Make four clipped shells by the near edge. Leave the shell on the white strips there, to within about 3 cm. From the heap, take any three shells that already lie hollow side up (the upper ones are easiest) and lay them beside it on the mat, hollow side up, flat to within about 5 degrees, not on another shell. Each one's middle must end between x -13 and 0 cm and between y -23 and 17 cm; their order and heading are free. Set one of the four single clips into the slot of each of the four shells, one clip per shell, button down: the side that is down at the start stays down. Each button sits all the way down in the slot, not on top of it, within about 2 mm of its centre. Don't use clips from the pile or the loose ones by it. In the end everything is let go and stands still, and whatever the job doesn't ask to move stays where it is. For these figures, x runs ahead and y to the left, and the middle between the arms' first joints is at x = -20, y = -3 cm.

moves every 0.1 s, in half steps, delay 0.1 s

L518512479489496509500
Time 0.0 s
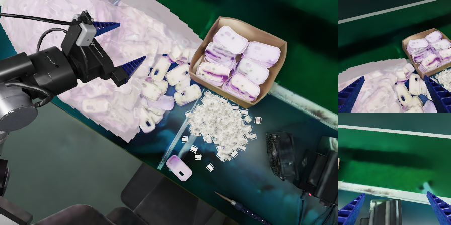C579 R591628218530557576593498464104e546602108 L451629291565557550561500421103e365605211

L538524459479494518500
L541510464486500511500
L537512465487498513500
L537524455480494520500
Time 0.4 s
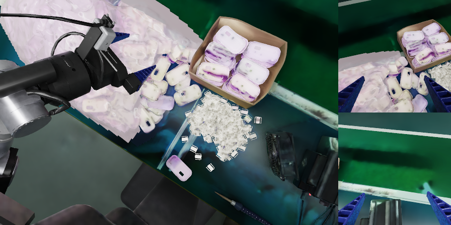C579 R591628218530557576593498464104e546602108 L456634284555571545566496425103e370608220

L541512460484500512500
L536512460485498514500
L537520450480492520500
L535510459485496514500e550488578
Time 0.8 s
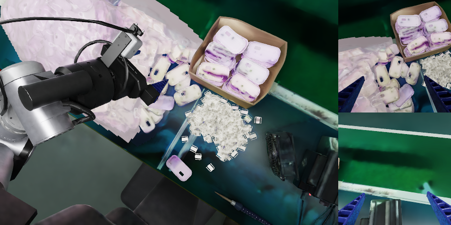C579 R591628218530557576593498464104e546602108 L463639274543583536571494429103e381610235

L534512460486496516500e551480576
L532520449481494522500
L531514456486498516500
L526514459487496518500e548438586
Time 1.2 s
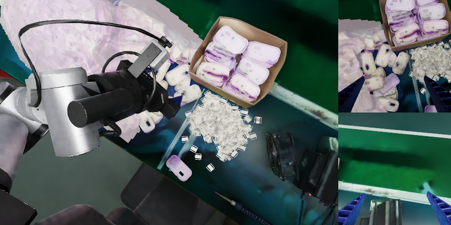C579 R591628218530557576593498464104e546602108 L469641265533590528574494433103e393607249

L523516454484494520500e558428587
L525510465487496518500
L514506481495498510500
L510506482495498508500e531474523
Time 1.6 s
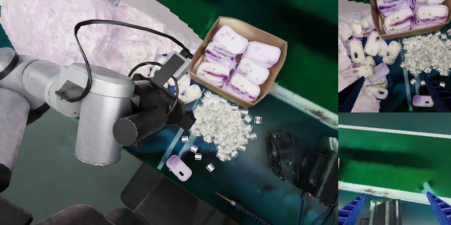C579 R591628218530557576593498464104e546602108 L474644257521596519578496437103e404597262

L508508476492496510500e534472523
L510504482494498509500
L509504485495498508500
L507504486497498507500
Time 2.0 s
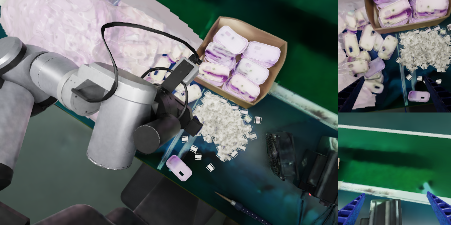C579 R591628218530557576593498464104e546602108 L476645252514598515579498439103e411593266

L507504488496498505500e519470519
L504504491496498505500e513464520
L502502496
L505502492498498504500
